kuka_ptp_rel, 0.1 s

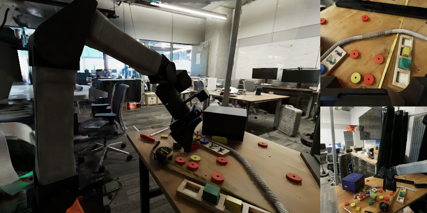R joints 3 96 74 -46 32 54, 367 -41 90, 36 -51 -78, -84 -55 -2, 53. Camera -2 -329 316, 64 74 -22, 76 -65 1

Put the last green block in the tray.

PTP_REL {A1 1.20, A2 1.02, A3 1.26, A4 -0.57, A5 -0.11, A6 0.10}
